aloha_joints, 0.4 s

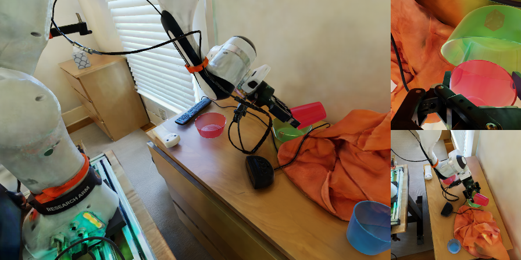R joints 22 36 -28 -118 -85 149 123, 627 -170 67, 36 -72 -59, 76 60 -28, 77. Camera 115 -424 464, 39 69 -61, 80 -58 -15
[0.376, 0.629, -0.488, -2.051, -1.492, 2.592, 2.148, 0.86]

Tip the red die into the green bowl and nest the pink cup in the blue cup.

[0.371, 0.610, -0.484, -2.063, -1.473, 2.593, 2.114, 0.41]
